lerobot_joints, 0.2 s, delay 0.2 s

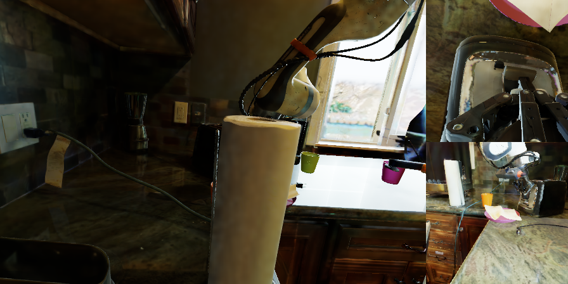R joints 7 10 -4 -135 21 170 -27, 605 19 102, 39 8 -92, -19 98 1, 0. Camera 97 552 309, 77 -59 -22, -59 -80 8
{"j1.pos": 6.9, "j2.pos": 10.1, "j3.pos": -3.6, "j4.pos": -135.5, "j5.pos": 21.1, "j6.pos": 169.6, "j7.pos": -27.4, "grip.pos": 0}

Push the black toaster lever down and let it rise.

{"j1.pos": 6.9, "j2.pos": 11.2, "j3.pos": -3.7, "j4.pos": -136.7, "j5.pos": 20.8, "j6.pos": 170.2, "j7.pos": -28.1, "grip.pos": 0}
